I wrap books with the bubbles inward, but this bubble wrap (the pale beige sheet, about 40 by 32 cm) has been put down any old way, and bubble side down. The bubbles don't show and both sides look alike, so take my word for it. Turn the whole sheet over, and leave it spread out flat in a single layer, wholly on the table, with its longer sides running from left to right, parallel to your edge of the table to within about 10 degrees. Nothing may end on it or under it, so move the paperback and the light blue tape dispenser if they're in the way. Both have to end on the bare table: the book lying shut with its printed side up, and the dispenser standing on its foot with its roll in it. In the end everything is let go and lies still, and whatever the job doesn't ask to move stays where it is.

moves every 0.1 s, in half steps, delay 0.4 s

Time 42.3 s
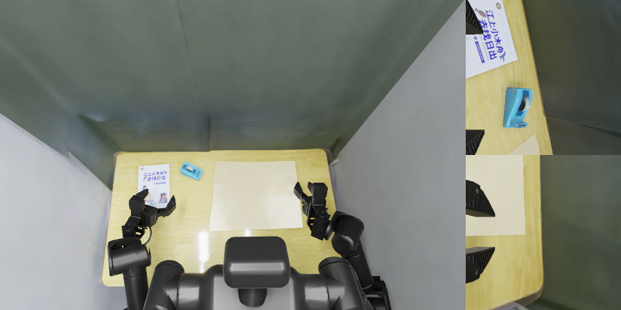C567 R573794342493567574600506504040e612771227 L425793334519559578597500476108e429775207

done
